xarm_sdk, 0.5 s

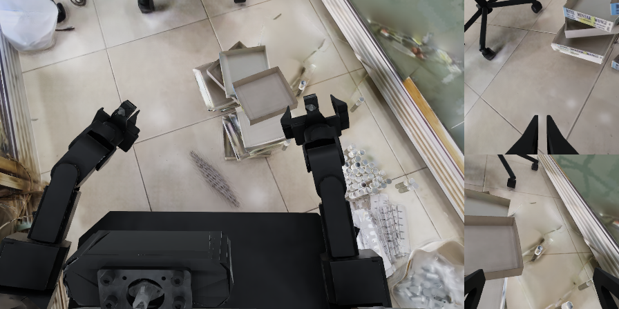R 445 -224 286, 93 2 -38, 15 -94 31, 99. L 431 209 257, 80 -29 -52, -52 -76 -38, 7. Camera 112 -45 934, 30 1 -95, 2 -100 0
right.set_servo_cartesian([445.2, -224.2, 285.5, 140.4, -60.6, 44.7])
right.set_gripper_position(840)
left.set_servo_cartesian([431.0, 209.5, 256.9, -143.5, -49.8, -63.9])
left.set_gripper_position(62)

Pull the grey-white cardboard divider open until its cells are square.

left.set_servo_cartesian([431.4, 193.2, 224.2, -149.0, -40.3, -79.0])
left.set_gripper_position(69)
